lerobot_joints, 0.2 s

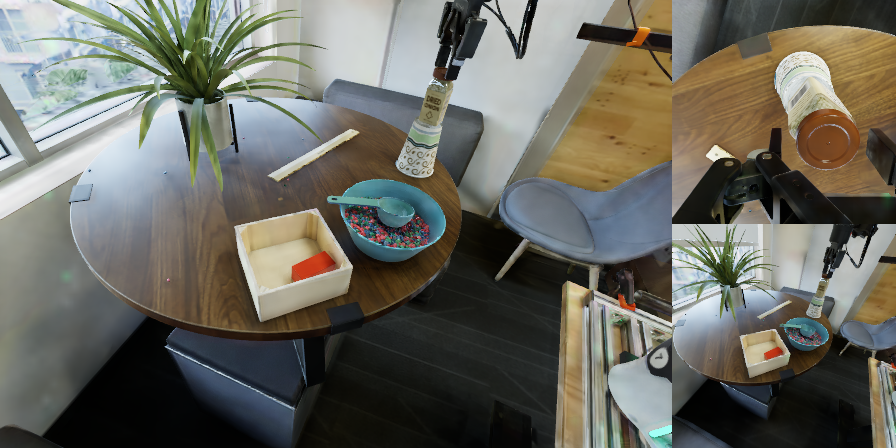R joints -21 4 6 -94 0 101 -51, 570 -164 220, 1 -1 -100, -57 82 -1, 64. Camera 424 514 401, 32 -66 -67, -85 -52 10
{"j1.pos": -21.4, "j2.pos": 3.7, "j3.pos": 5.7, "j4.pos": -94.5, "j5.pos": -0.1, "j6.pos": 100.6, "j7.pos": -50.9, "grip.pos": 73}

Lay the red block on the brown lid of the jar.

{"j1.pos": -20.6, "j2.pos": 4.8, "j3.pos": 6.5, "j4.pos": -89.4, "j5.pos": -1.5, "j6.pos": 95.4, "j7.pos": -50.8, "grip.pos": 73}
